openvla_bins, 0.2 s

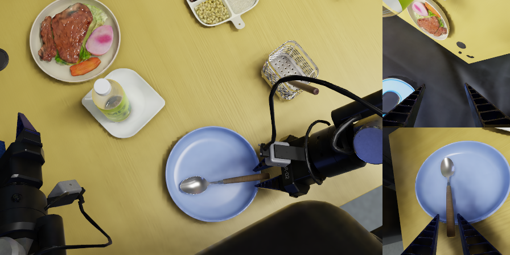R 141 105 952, -70 34 63, -5 -90 42, 33. L -314 7 786, -27 -66 70, -62 67 40, 71. Camera 1008, 0 -18 -98

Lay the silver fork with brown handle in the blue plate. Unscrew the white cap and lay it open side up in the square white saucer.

133 125 119 128 127 128 148 135 126 129 134 123 134 173
